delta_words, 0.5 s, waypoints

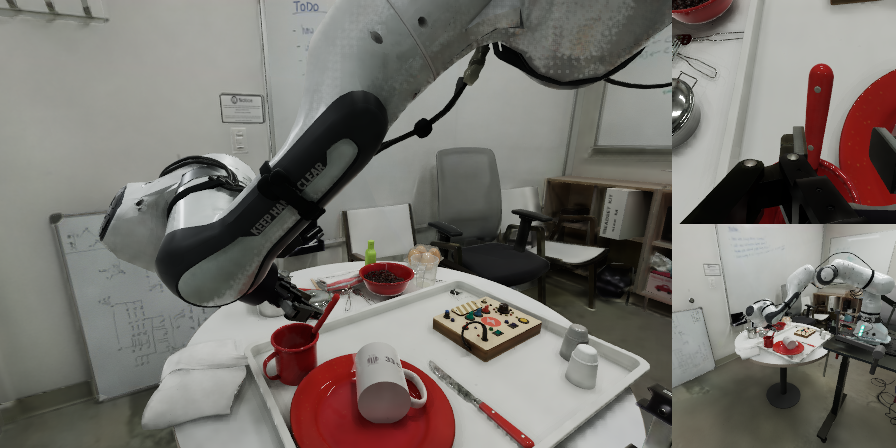R -54 290 525, 59 63 51, 52 19 -83, 41. Camera 445, -1 26 97, 100 3 0

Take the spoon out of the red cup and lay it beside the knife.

R left 8 down 11 away 2 ccw 2 close 1
